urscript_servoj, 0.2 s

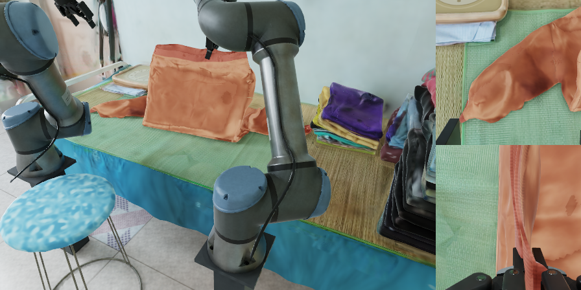R joints -53 -130 -41 -109 112 -62, 594 16 305, -34 21 -92, 94 14 -31, 9. L joints -45 -53 -111 -84 69 41, 376 446 423, 49 -1 -87, -2 -100 0, 88. Camera -453 -572 638, 75 39 -54, 46 -89 0
servoj([-0.9262, -2.2647, -0.7072, -1.8995, 1.9573, -1.0768]) # right
rq_move(228) # right
servoj([-0.7895, -0.9238, -1.9389, -1.4692, 1.2113, 0.7236]) # left
rq_move(0) # left

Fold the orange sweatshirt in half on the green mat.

servoj([-0.9354, -2.3096, -0.6543, -1.9133, 1.9575, -1.0871]) # right
rq_move(255) # right
